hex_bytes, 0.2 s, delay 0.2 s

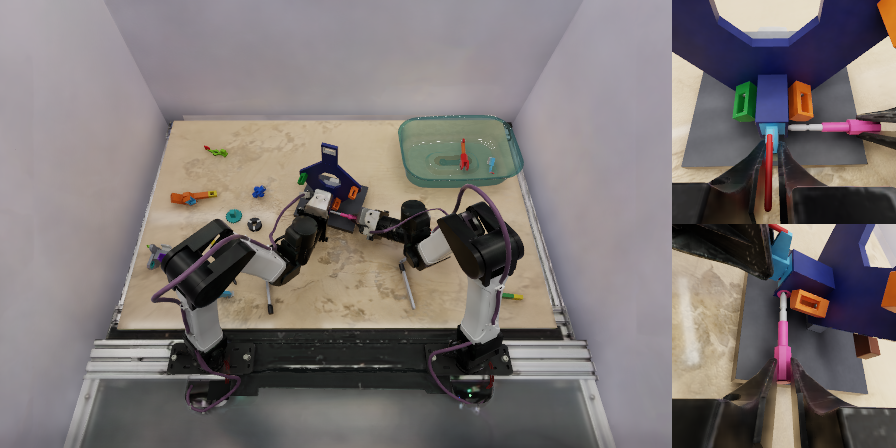R 55 907 520, -88 22 42, 27 -50 82, 12. L -35 892 524, 30 28 91, 95 1 -32, 8. Camera 954, 0 87 48, 100 0 0

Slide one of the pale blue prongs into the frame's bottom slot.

80280381C800800800FFF800800800800800800FFF
